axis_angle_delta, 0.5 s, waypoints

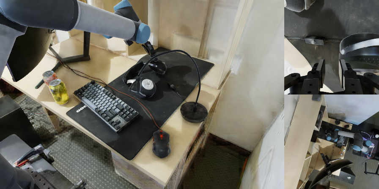R 783 -8 146, 18 -52 -84, 59 74 -33, 20. Camera 67 -464 627, 60 46 -65, 59 -81 -2

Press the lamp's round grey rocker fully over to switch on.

position: -0.7 -11.4 -4.7; rotation: 0.56 0.83 -0.05 24.1; gripper: 0.0
